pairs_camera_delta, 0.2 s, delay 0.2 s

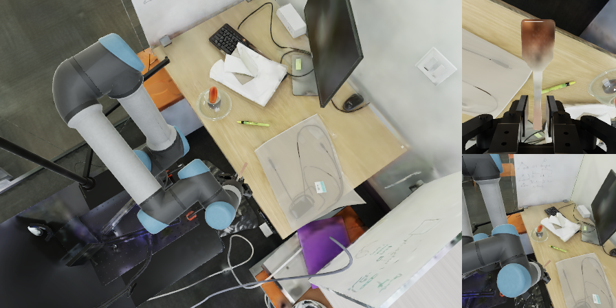R 25 89 1042, 19 -26 95, -88 -48 5, 17. Camera 1309, 0 -31 -95

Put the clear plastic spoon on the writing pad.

position x=+106 y=+145 z=+5 rotation rx=-1.9 ry=+2.0 rz=+2.4 grip=-17
